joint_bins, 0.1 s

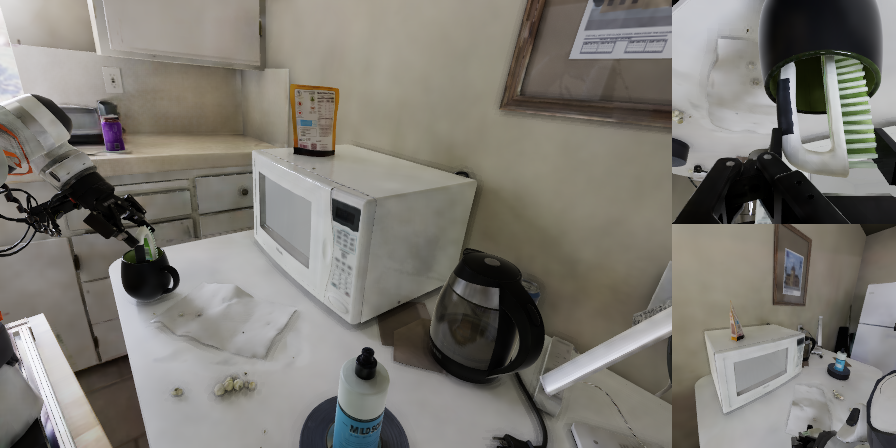R joints -44 -14 105 -149 -37 131 136, 302 245 153, 43 -52 -74, 75 67 -3, 66. Camera 65 -519 502, 71 59 -38, 66 -75 8

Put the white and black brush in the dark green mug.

127 127 129 128 129 129 128 77
